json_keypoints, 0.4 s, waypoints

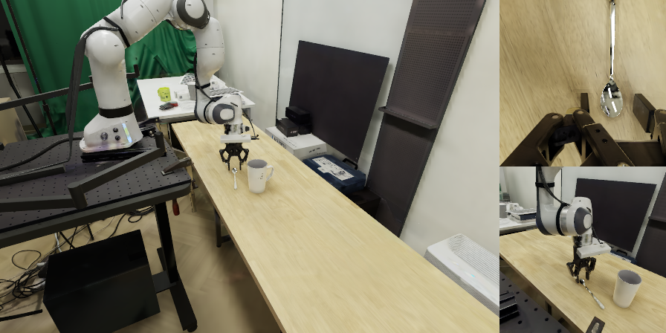R 445 -70 18, -9 -19 -98, -91 42 0, 46. Camera -55 -1130 685, 42 76 -49, 88 -48 0
{"arm": {"points": [456.0, -47.5, 135.4, 475.3, -84.2, 18.0, 415.0, -56.2, 18.1]}}

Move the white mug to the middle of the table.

{"arm": {"points": [478.3, -71.2, 207.3, 485.0, -109.9, 89.3, 435.0, -67.0, 90.8]}}
